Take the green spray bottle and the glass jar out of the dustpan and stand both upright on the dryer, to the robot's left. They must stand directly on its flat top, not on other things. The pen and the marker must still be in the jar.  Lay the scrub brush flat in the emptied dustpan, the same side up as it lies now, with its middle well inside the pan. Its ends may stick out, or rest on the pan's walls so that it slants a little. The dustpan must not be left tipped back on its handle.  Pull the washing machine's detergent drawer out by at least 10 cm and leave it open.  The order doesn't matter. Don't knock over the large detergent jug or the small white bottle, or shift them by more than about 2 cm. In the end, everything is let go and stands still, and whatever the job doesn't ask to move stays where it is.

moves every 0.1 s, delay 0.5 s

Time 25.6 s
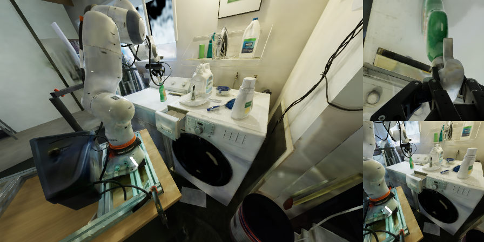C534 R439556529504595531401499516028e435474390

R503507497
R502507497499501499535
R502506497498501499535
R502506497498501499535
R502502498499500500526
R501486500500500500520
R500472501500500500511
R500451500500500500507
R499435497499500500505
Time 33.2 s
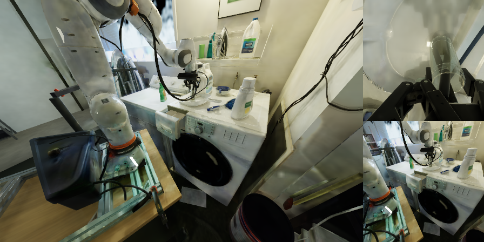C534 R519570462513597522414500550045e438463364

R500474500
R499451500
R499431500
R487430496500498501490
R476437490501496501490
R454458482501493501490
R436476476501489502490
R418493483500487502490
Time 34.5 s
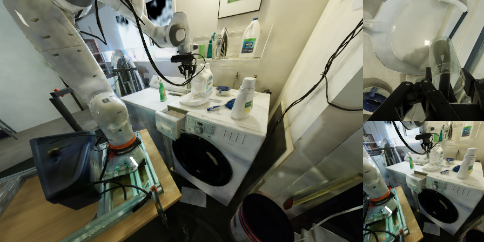C534 R505543457512597522411501545045e422459351

R424518557503495500490
R428520561503495501490
R436530560502496501490
R443539559501496501490
R459552551501497501490
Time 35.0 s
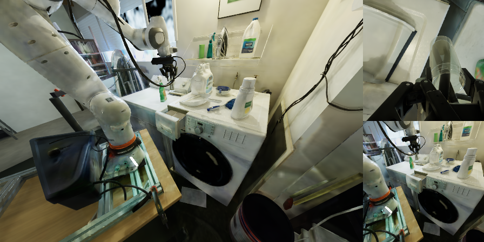C534 R472546462509597522406501533045e412459344

R470562544501498502490
R482568535501499503490
R488570528501499503490
R492561522502499503490
R493551518502499502490
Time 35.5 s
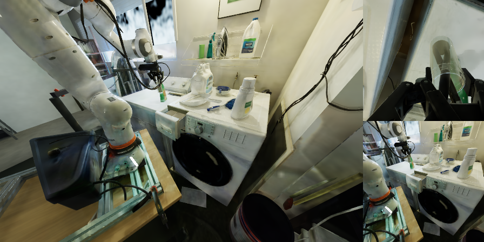C534 R445556478509597524404502528045e413459351

R495538515502500502490
R496530513
R497522512
R499518511
R499515510
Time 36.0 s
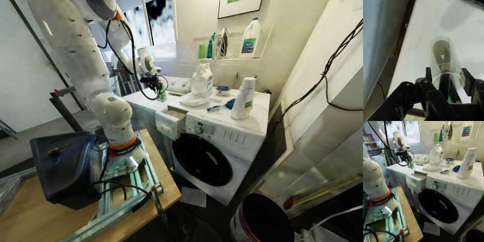C534 R438581486508597523404502527045e424462366

R500515510
R499511509
R498507509
R498504509
R497503508
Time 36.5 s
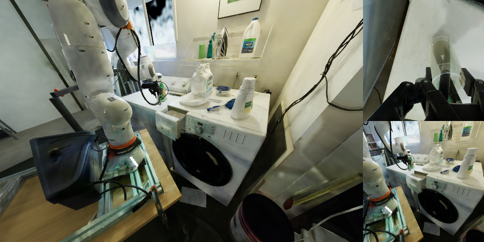C534 R438590487508597522404502528045e429464373

R497503508
R497503508
R498503507
R499503505
R499503504
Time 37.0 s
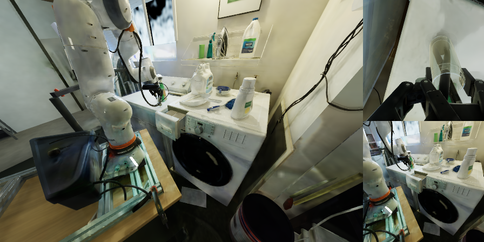C534 R438592487508597523404502528045e430465374

R500503503
R500503502
R500503500
R500503499
R500503498
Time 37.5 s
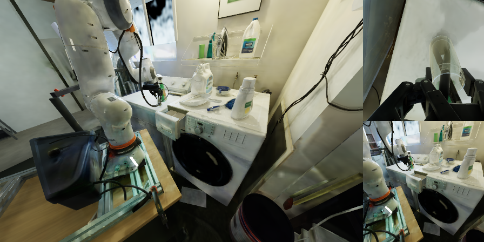C534 R437592489508597525404500527045e430465375

R500503498
R500503498499500500521
R500502498499500500521
R500501498499500500521
R500499498500500500514
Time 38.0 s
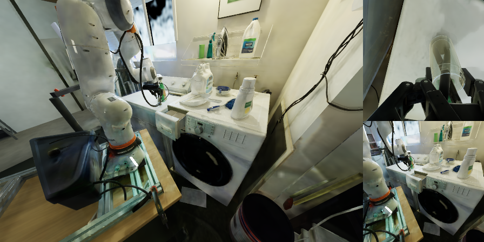C534 R437592490507597525404500527045e431465376

R501483499500500499508
R501469499
R502446498500500499508
R501426495499499499505
R510421484498502500507
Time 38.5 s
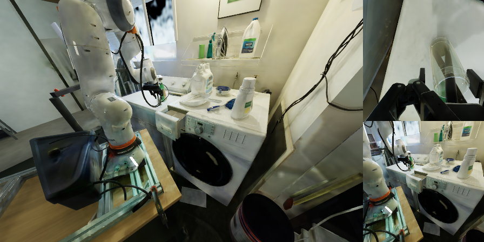C534 R437593489506597524404499527067e431465376

R519424474497505500500
R537437457495512502500
R552448446493517504500
R564457439492520505500
R568461437492521506500
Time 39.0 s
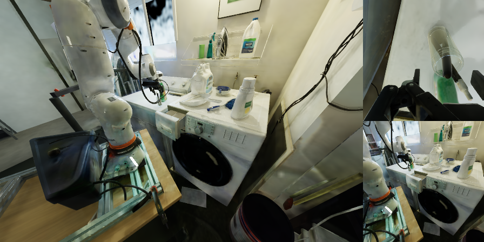C534 R438583492506597525404498529074e428464372

R569467439492520507500
R568470443493518507500
R569476448495516507492
R570481451496514507492
R571486455496512507489
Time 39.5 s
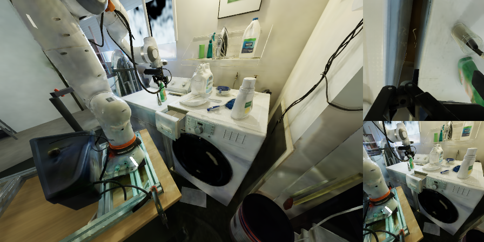C534 R459562477508598516413498550077e420460359

R572490458496511507495
R574494463496510507490
R576497465496509507494
R579499466496508506490
R581499467496507505495
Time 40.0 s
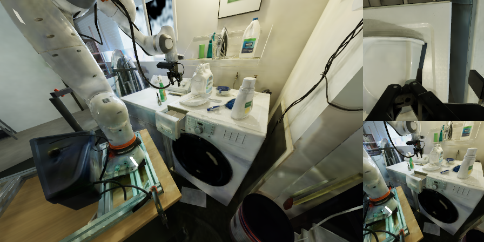C534 R490556457506600507429499570068e423460356

R582498468496507505490
R582497468496507505494
R582496469497507506490
R583496470497508506495
R576495473497507505491
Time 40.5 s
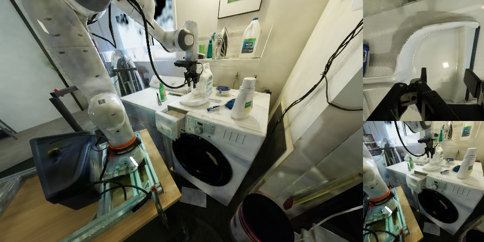C534 R521557442501600503441498581053e435462360

R570495477498506505495
R553493485498503504494
R540491491499501504500
R523489497500499503500
R510488501501498503500
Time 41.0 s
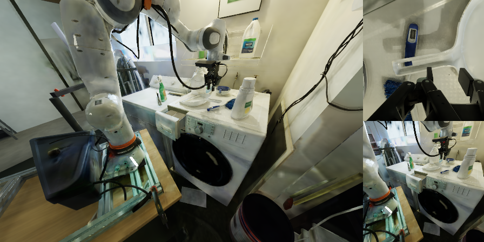C534 R553559428498600498453501588042e453469365

R502487502501497502500
R497486502501497502500
R495486501501497502500
R494486501501497502500
R495489501501497502500
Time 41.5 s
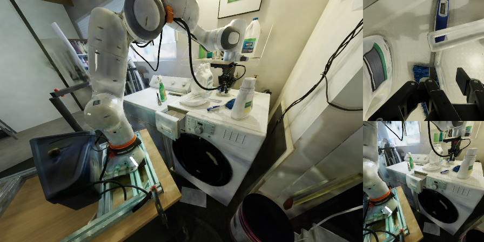C534 R568561422495600496459502591036e466477369

R496492501
R496496501
R497499501
R497500501
R498500500
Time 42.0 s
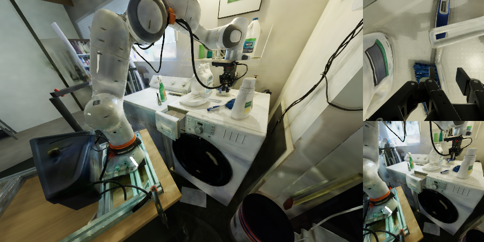C534 R569559423494600495457502590036e467478369

R498500500
R498500501
R498500501
R498500501
hold
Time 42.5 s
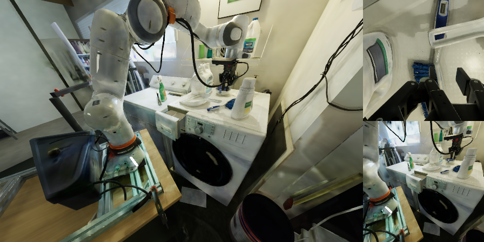C534 R569558423494600496456501590036e467478369

hold
hold
hold
hold
hold
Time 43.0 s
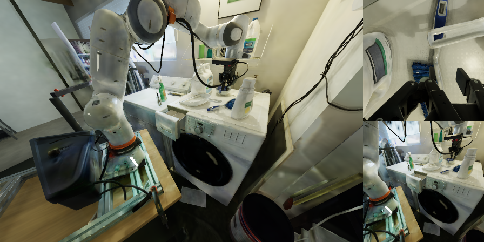C534 R568558423493600496456500590036e467478369

hold
R500510499
R501520500
R503540501500500499495
R507555503501501499495
R509564503501501498495
R510566504
R510557503
R509547503
R509534503
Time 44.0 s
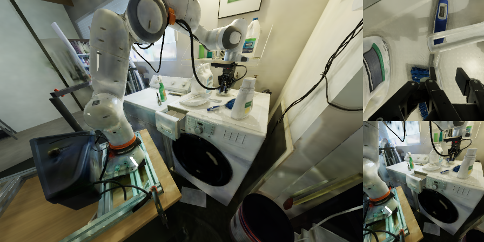C534 R567565423492600496456500590031e468479369

R510526503
R510516503
R510510503
R510507503
R510505503
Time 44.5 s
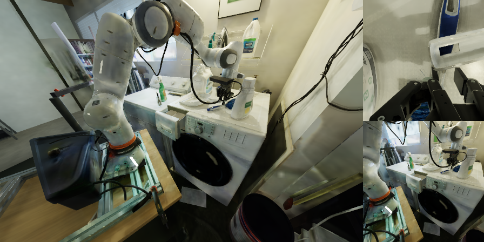C534 R567584423491600496456500590030e471481370

R510505503
R509505502
R507505501500501499470
R505504501499501499470
R503502502499500500473
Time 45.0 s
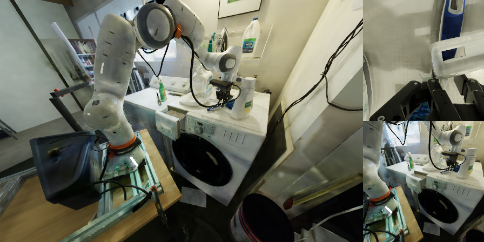C534 R567587423492600497456499590030e472482371

R503500502499500500483
R502499502499500500489
R502499502499500500489
R501499501499500500489
hold
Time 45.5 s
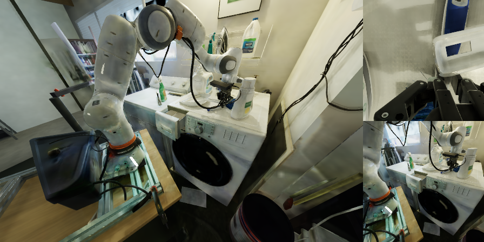C534 R569589423493600497457500590015e473483371

hold
hold
R499499498
R499499498
R499499498
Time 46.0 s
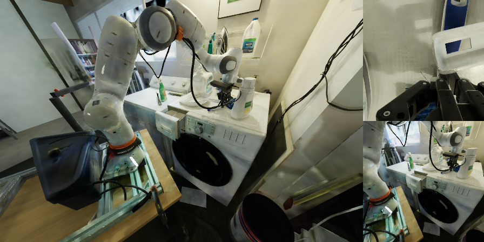C534 R569589424493600497457499590012e473484371

R499499498
R499499498
hold
hold
hold
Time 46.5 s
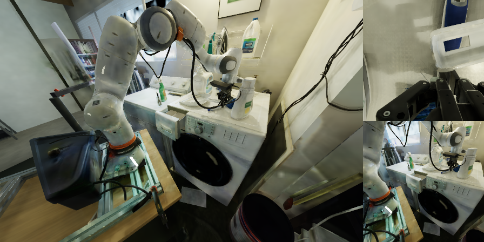C534 R569589424493600497457500590012e473484372

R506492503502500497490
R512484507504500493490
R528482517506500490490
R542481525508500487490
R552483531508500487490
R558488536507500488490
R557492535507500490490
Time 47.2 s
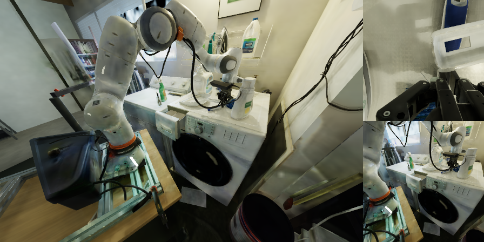C534 R570589424494600497457500590012e473484372

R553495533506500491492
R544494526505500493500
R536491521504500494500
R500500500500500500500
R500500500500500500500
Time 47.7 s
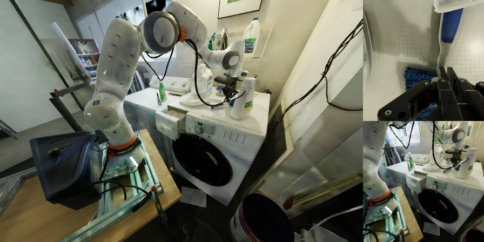C534 R585581433507600504457499590002e476488373

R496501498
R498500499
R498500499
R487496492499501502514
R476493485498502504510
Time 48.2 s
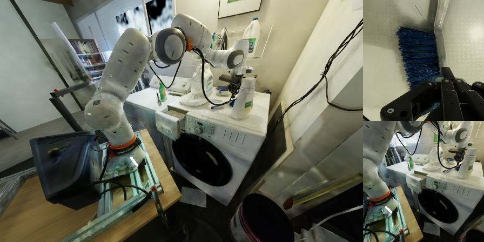C534 R594579438512599507457499590001e481495376

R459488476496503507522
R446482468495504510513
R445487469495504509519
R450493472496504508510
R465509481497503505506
